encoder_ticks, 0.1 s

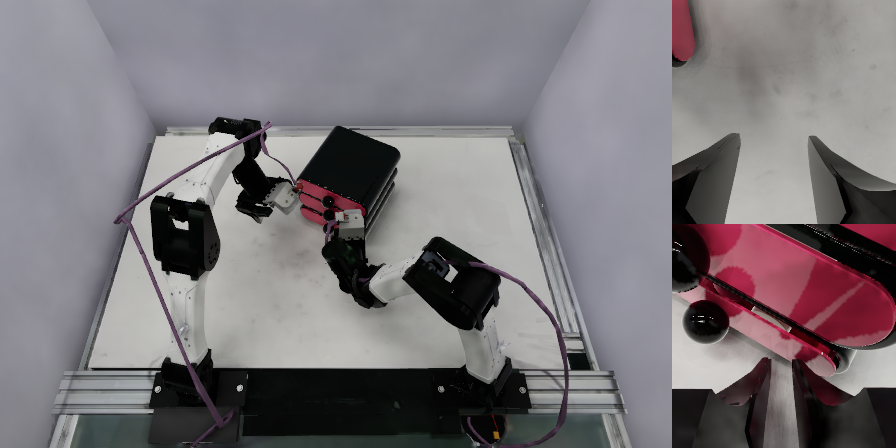R joints 52 117 50 36 47 20, 365 -23 31, 94 2 -35, 4 -100 5, 14. L joints -13 129 120 -89 24 108, 397 182 115, -21 -36 -91, -88 48 1, 53. Camera -147 7 965, 51 0 -86, 0 -100 0
2638,3383,2621,2452,2583,2274,14,1901,3514,3411,1031,2319,3274,53

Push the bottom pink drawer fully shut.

2627,3384,2629,2490,2569,2263,14,1904,3510,3410,1023,2316,3282,53
